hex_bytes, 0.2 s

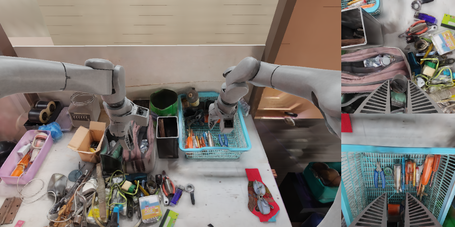R 200 715 680, 0 94 34, -100 0 -1, 34. L -165 672 548, 1 99 11, -12 11 -99, 32. Camera 883, 0 68 73, 100 0 0

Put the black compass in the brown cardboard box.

800800800800800800B2F7637CB80A8237EA800D8B
